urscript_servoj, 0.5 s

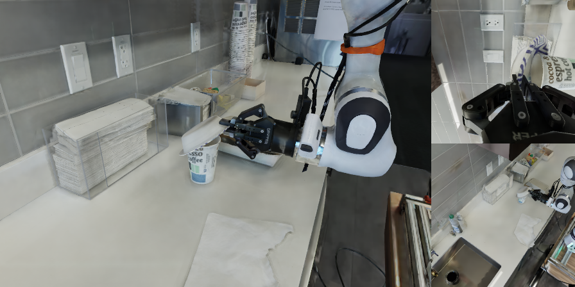R joints -9 25 -21 -160 146 79 96, 493 -112 159, 99 13 6, 6 3 -100, 11. Camera 237 459 435, 39 -80 -46, -89 -45 2
servoj([-0.1531, 0.4301, -0.3604, -2.7915, 2.5418, 1.3749, 1.6777])
rq_move(224)

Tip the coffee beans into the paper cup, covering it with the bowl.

servoj([-0.1642, 0.4764, -0.3430, -2.7830, 2.5491, 1.3140, 1.6481])
